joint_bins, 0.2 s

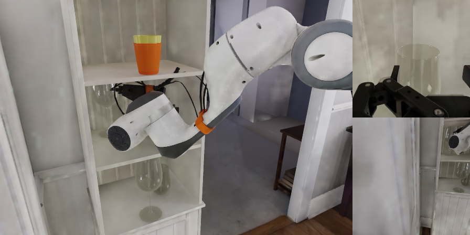R joints 16 21 7 -105 -96 100 -52, 717 18 346, 56 -83 -6, -83 -56 0, 88. Camera 23 559 631, 70 -62 -35, -66 -75 0

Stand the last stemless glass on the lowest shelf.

126 130 126 130 126 132 127 253
